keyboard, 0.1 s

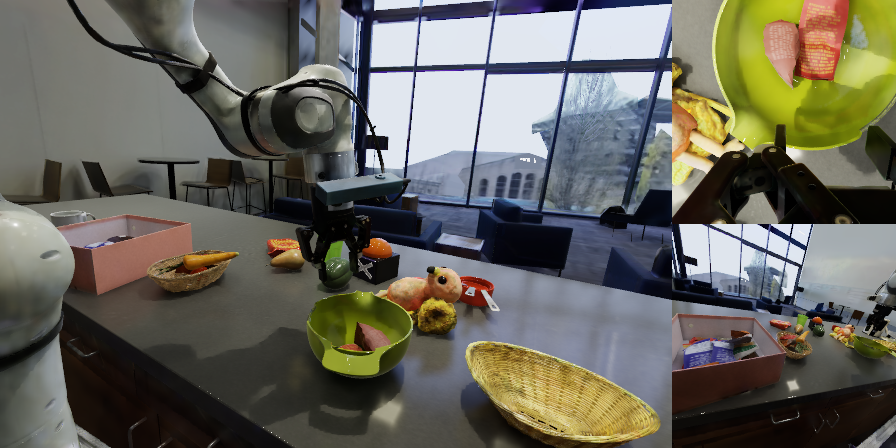R 15 227 562, 13 99 -1, -88 11 -47, 62. Camera 382, 1 23 97, 100 -4 0

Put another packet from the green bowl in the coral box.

> d6 f3 s5 x1
